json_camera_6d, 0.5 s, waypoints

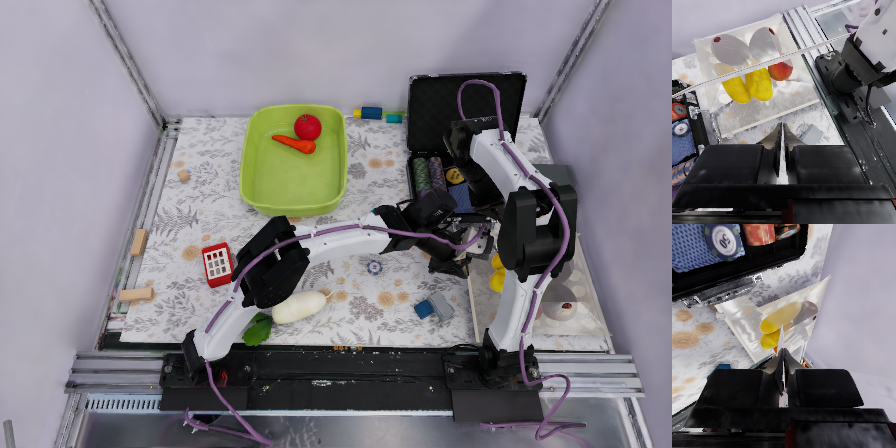R 372 -16 937, 59 46 67, 81 -27 -52, 2. L 281 107 899, 82 51 24, -37 81 -46, 5. Camera 950, -2 -51 -86
{"right": {"position": [0.372, -0.016, 0.937], "rotation": [0.060, -0.845, 0.531, 0.807, -0.272, -0.524], "gripper": 0.002}, "left": {"position": [0.281, 0.107, 0.899], "rotation": [0.435, -0.292, -0.852, -0.366, 0.807, -0.463], "gripper": 0.005}}

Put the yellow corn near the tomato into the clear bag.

{"right": {"position": [0.372, -0.016, 0.937], "rotation": [0.061, -0.845, 0.531, 0.807, -0.271, -0.525], "gripper": 0.000}, "left": {"position": [0.256, 0.078, 0.902], "rotation": [0.438, -0.371, -0.819, -0.204, 0.846, -0.492], "gripper": 0.005}}
